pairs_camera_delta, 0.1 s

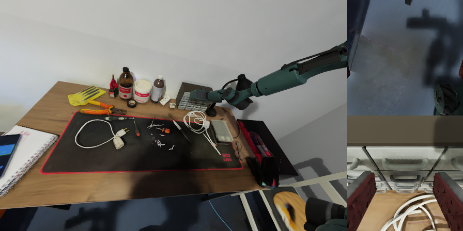R 144 -109 733, -25 -8 96, 96 11 26, 44. L -621 617 450, -37 39 84, 88 -14 45, 86. Base. Head -28 52. Camera 558, 27 -64 -72

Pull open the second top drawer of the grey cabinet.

R: position x=+0 y=-1 z=+2 grip=+1 | L: position x=+0 y=+0 z=+0 rotation rx=+0.0 ry=+0.0 rz=+0.1 | base forward=+0 left=+0 turn_left=+0.0
